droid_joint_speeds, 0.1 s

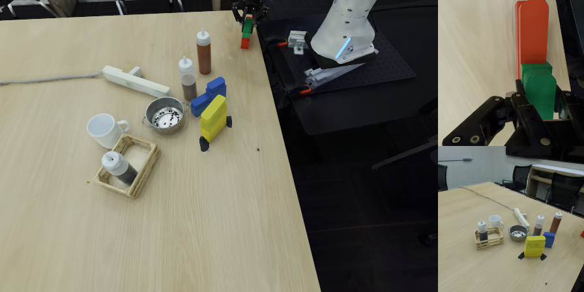R joints -14 5 -12 -169 18 174 -112, 272 -159 67, 0 0 -100, -92 39 0, 31. Camera 548 592 621, -10 -44 -89, -98 21 1

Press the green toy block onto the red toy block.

[0.01, -0.02, -0.03, 0.00, -0.06, -0.02, 0.04, 1.00]
